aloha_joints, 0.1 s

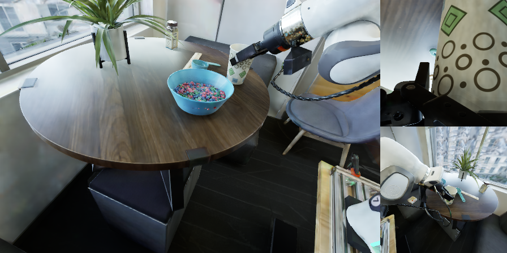R joints -16 -17 3 -147 -26 177 27, 573 -98 74, 68 -19 -71, 27 96 0, 88. Camera 419 516 303, 33 -67 -67, -85 -52 10
[-0.276, -0.289, 0.053, -2.571, -0.453, 3.091, 0.476, 1.00]

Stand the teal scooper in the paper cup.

[-0.229, -0.427, 0.020, -2.672, -0.430, 3.052, 0.459, 1.00]
